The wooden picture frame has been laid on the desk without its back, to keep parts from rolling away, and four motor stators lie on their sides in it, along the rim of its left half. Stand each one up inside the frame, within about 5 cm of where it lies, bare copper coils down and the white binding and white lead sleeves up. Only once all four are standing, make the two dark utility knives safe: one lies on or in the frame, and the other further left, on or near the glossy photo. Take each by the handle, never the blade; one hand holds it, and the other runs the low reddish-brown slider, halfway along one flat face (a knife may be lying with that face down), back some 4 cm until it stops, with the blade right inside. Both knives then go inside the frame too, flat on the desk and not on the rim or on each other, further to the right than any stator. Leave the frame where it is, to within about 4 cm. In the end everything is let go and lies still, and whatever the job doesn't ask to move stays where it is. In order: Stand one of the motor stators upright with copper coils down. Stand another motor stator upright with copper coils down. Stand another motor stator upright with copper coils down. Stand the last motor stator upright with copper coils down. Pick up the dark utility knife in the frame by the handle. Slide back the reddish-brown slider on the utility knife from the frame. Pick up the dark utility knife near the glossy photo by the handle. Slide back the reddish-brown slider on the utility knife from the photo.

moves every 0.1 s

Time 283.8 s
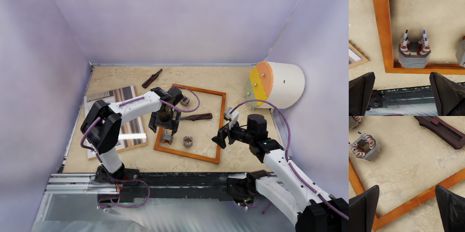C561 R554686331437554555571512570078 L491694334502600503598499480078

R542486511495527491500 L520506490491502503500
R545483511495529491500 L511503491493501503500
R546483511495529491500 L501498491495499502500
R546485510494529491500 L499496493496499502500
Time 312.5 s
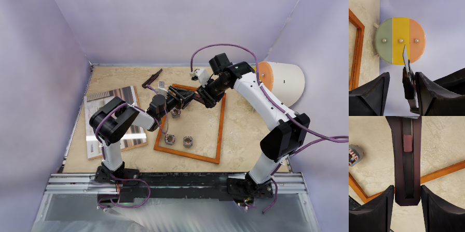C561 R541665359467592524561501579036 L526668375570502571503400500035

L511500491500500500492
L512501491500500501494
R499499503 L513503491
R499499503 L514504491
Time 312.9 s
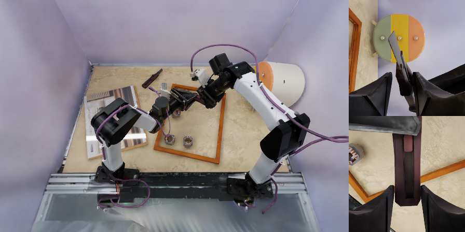C561 R541665359468592523561501579036 L529668373570502572503400500028

R499499502 L514505491
R499499502 L517505489
R498499503 L519505486500503501500
R497498504 L521504484500504501500
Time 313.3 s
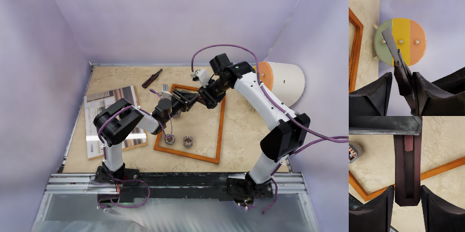C561 R543665359470593523562501579036 L530669373566502575503400500028

R495498504 L523503481500505501500
R494498504 L521502481500507501500
R493498504502499502490 L523501479500508501500
R493498504502499502490 L523501479500509501500
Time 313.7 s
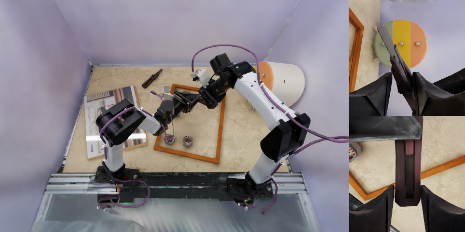C561 R543665358470593523562501579035 L532670372564502577504400500028

R493498504502499502490 L524501478500509501500
R493498504502499502490 L525500477500509501500
R493498504502499502490 L525501477500509501500
R494498503 L525501477500510501500
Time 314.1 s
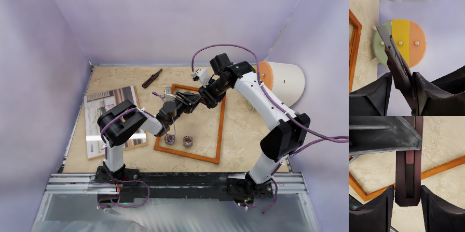C561 R543665359470593523562500579035 L534669371563502578503400500028

R494498502 L523503478500510501500
R495498501 L521503479499510501500
R496499500 L519504479499510502500
R497499499 L519505480499511502500
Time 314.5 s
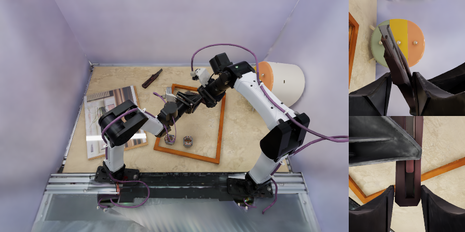C561 R542665360469592525562500579035 L535668371563500578502400499028

R498499498 L518506480499511503500
R498500498 L518506480498511503500
R499500498 L517507481498510503500
R499500498 L514507483498509503500
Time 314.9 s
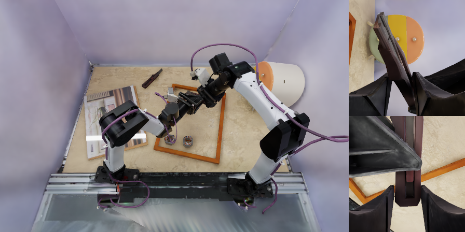C561 R542665360469592525561500579035 L538667369565500576502400498028

R500500498 L510508487498508503500
L508508489498507503500
L507508489498507503500
L507508489498507503500
L507508489498507503500
L507508489499507503500
L507508489498507503500
L507508489498507503500
L507508489498507503500
L507508489499507503500
L507508489499507503500
L510508487499507503500
L512508486499507503500
L513508485498507503500
L512508486499507503500
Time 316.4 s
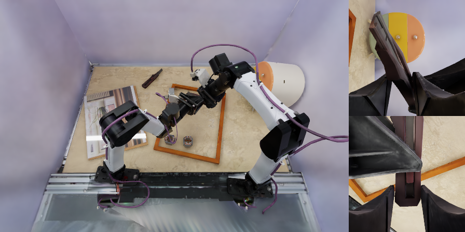C561 R542665359470593523561500579035 L538668368565500576502400499028

R498499501 L512507487499506502500
R497498502 L511507488499506502500
R497498502 L510507488499506502500
R496498503 L510506489499506502500
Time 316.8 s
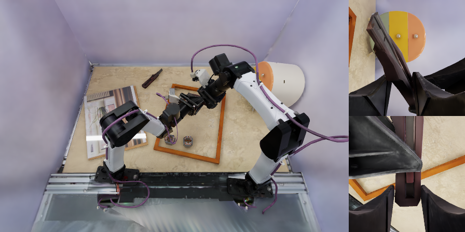C561 R543666359471593523562500579035 L539668367566501575502400499028

R496498503501500503490 L509506489499506502500
R496498503501500503490 L509506489499506502500
R496498503501500503490 L509506489499506502500
R496498503502499503490 L509506489499506502500
R496498503501499503490 L509506489499506502500
R496498503502500503490 L509506489499506502500
R496498503501500503490 L509506489499506502500
R496498503501500503490 L509506489499506502500
R496498503502499503490 L509506489499506502500
R496498503502499503490 L512506487499506502500
R496498503501499503490 L514506486499506502500
R496498503501500503490 L515506485499506502500
R495498504502500503490 L514506486499506502500
R494497505502499503490 L513506487499506502500
R493497505503499504490 L512505487499506502500
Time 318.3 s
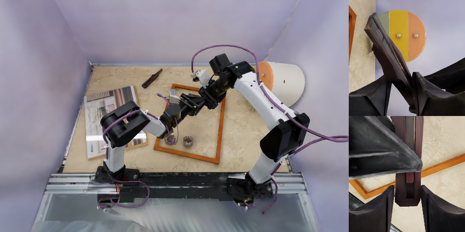C561 R544666358472593522562500578035 L540668367566501575502400499028

R493497505503499504490 L512505487499506502500
R493497505503499504490 L511505487499506502500
R492497505503499504490 L511505487499506502500
R492497505503499504490 L511505487499506502500
R492497505503499504490 L511505487499506502500
R492497505503499504490 L511505487499506502500
R493497505503499504490 L511505487499506502500
R493497505503499504490 L511506487499506502500
R493497505503499504490 L511505487499506502500
R492497505503499504490 L511505487499506502500
R493497505503499504490 L514505486499506502500
R493497505503499504490 L516506484499506502500
R492497505503499504490 L517506483499506502500
R492497505503499504490 L517505483499507502500
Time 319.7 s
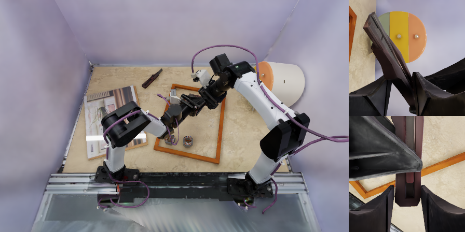C561 R544666358473594522562500578035 L540669367565501576503400499028

R491497506503499505490 L515505484499507502500
R490496506503499505490 L514505484499508502500
R490496506503498505490 L514505484499508502500
R490496506503498505490 L514505484499508502500
R489496506503498505490 L514505484499508502500
R490496506503499505490 L514505484499508502500
R490496506503499505490 L514505484499508502500
R489496506503499505490 L514505484499508502500
R489496506503498505490 L514505484499508502500
R490496506503498505490 L514505484499508502500
R490496507503498505490 L514505484499508502500
R489496506503499505490 L514505484499508502500
R489496506503499505490 L500500500500500500500
R489496507503499505490
R489496507503498505490
R490496506503498505490
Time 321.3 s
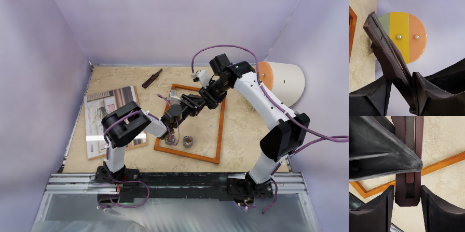C561 R544666358473594522562500578035 L540669367564501577503400499028

R490496506503498505490 L501500498
R490496505503499505490 L502500498
R490496505503499505490 L502500498
R491496505503499505490 L495501499500506501512
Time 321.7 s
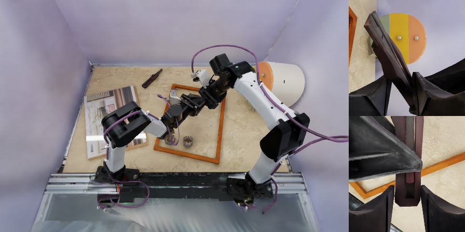C561 R544666358473594522562500578035 L540669367563501577503400499028

R491497505502498505490 L488501499499511502512
R491497504502498504490 L483500499500511502540
R494498501501499503490 L481498497500510500533
R498500498 L478497485501507500524
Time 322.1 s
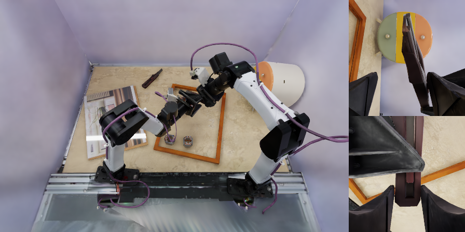C561 R541664360467591525561500579035 L537672369567505574506400502070

R504502497 L477488475502505498500
R507502498499501497490 L474483467502504498500
R513503503500503495490 L473478462503504498500
R519503508502505493490 L480484464503508503486
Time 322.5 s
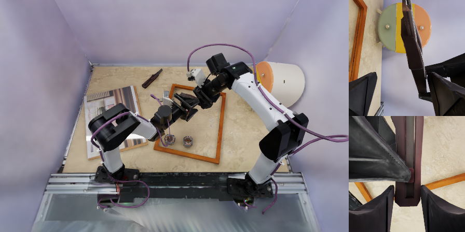C561 R535664358460589521556505582035 L531670360571506570506400502070

R521504506501506492490 L482495472504510510486
R522505502500506492490 L479500487504512514490
R518506498498504493490 L473505495504512518500
R514506492496502494490 L459509512504508521500
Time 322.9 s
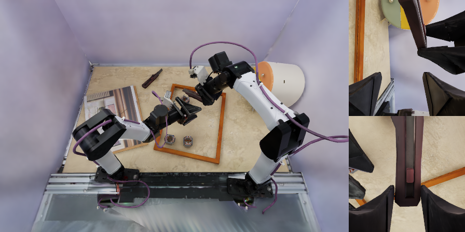C561 R539664362464589527560500580035 L529669351582514555518402497058

R510506489495501495490 L450510527505505523500
R507505488495500496490 L449510536505503523500
R504505489496500497490 L452507540506503522500
R502503492497500499490 L461505531506501517500
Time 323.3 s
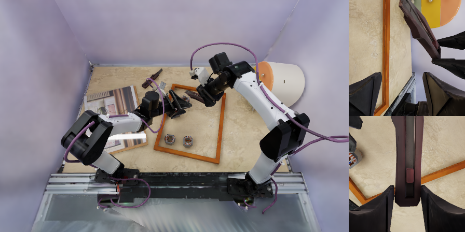C561 R541664361468591525561499579035 L518672359582529549537407493058

R500502495 L461508531506501518500
R499502496 L459510533506501519500
R499501497 L462506534506500517500
R498501498 L458510541507499518500
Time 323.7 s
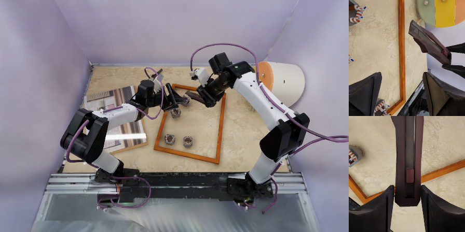C561 R541665360468592524561500579035 L511673366581538545549414485058

R498501498 L458519538505500520500
R498500498 L460521534504500519500
L457520538504500520500
R498498500 L456520538505501522500
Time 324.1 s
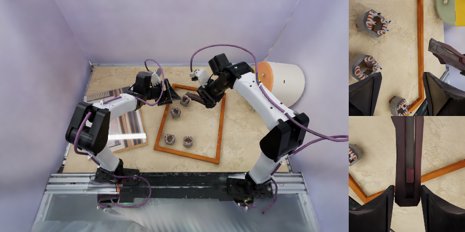C561 R542666359469592524561500579035 L505677373577548542559422481058

R498497501 L460517535505501520500
R497499512505505503490 L456519536505501521500
R496502523509510505490 L453522535504502522500
R496502525510511506490 L456519533503501520500
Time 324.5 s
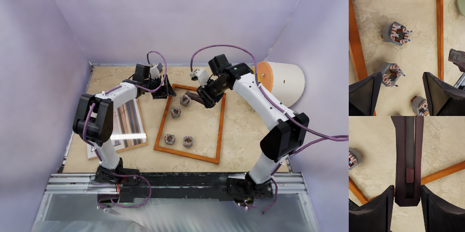C561 R541667361468591526563501577035 L498681383571559538570434471058

R500510529511516506490 L452521535504502522500
R505515532512520506490 L449522534503503524500
R508514529511519504490 L452520531503501521500
R512519530511521504490 L448521533503501523500
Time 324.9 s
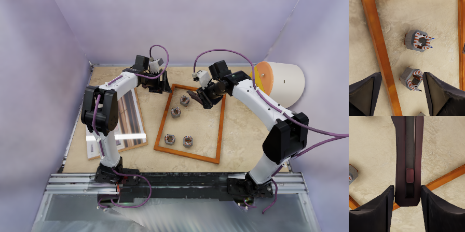C561 R541674364468589534573500568035 L492684392565568534575446463058

R513522532512523505490 L445523531503502525500
R512519528511521504490 L449519530503501523500
R514522529511523504490 L445520532503502524500
R513522532513524505490 L441522530502503525500
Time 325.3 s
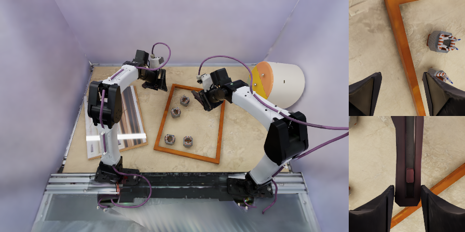C561 R544684367473587542584500554035 L485689400557576531579459454058

R512519530512521505490 L445518528502502522500
R515523527511522504490 L442519528502503524500
R514523529512523505490 L440520526501504525500
R512522527511521504490 L444516525502503523500
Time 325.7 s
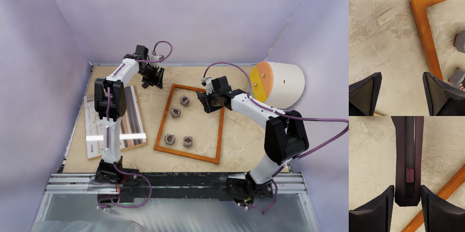C561 R548693370478583551592501539035 L478693409548583529579473445058

R512528516506516501490 L443517524501503523500
R510529511502511499490 L443517519500502522500
R510533505499507498490 L445514521500501521500
R511535501497506497490 L447513517500500519500
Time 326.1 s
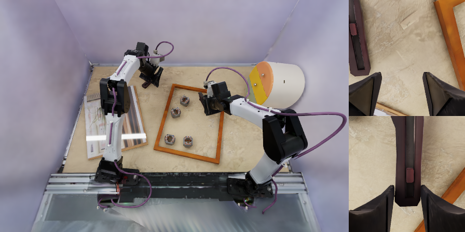C561 R549700369481583553595502531035 L472696415539588527577485438058

R510530502498505496490 L452511515500498516500
R508523505500504497490 L456508514501497513500
R507518509501504497490 L459505516502495511500
R507516509501504497490 L461504515503494510500
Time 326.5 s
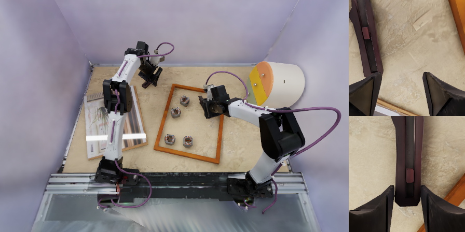C561 R550704368482584551595502530035 L470698418535590527575490435058

R507516508501504497490 L461504515502493509500
R508516507501504497490 L462504514502493509500
R508517506501503497490 L462504516502493509500
R508517506500503497490 L462505514502493509500
